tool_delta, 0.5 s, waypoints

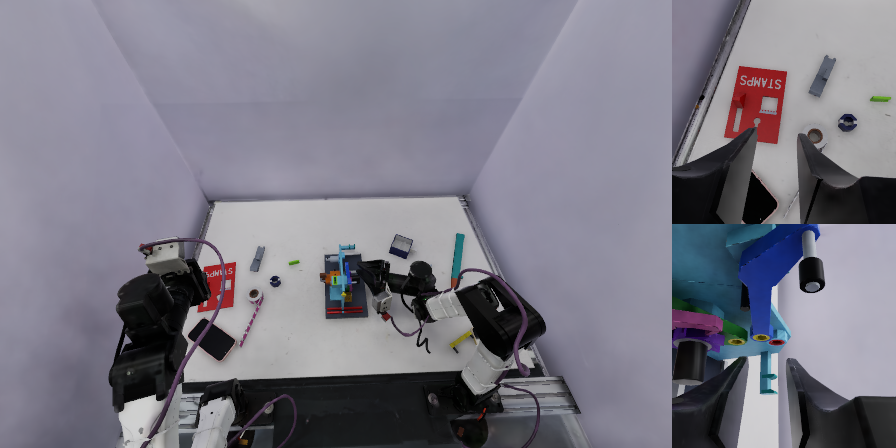R 75 744 400, -97 7 22, 1 -94 33, 30. L -329 556 282, -23 37 90, 97 0 25, 32. Camera 878, 0 79 62, 100 0 0

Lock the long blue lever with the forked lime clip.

R505497496501502499499 L500500500500500500501
